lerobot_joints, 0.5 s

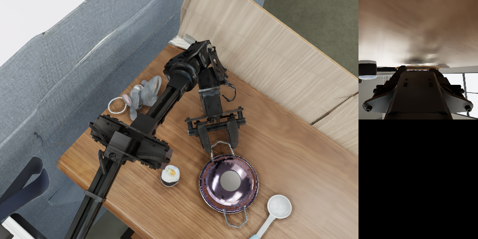R joints 12 71 -51 -37 115 -40, 392 -3 31, -52 -69 -50, 78 -62 4, 38. Camera 110 -144 803, 32 26 -91, 63 -77 0
{"j1.pos": 12.5, "j2.pos": 70.8, "j3.pos": -51.2, "j4.pos": -37.5, "j5.pos": 115.0, "j6.pos": -39.6, "grip.pos": 67}

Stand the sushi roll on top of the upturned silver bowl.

{"j1.pos": 13.0, "j2.pos": 72.4, "j3.pos": -52.3, "j4.pos": -37.3, "j5.pos": 114.8, "j6.pos": -39.5, "grip.pos": 100}
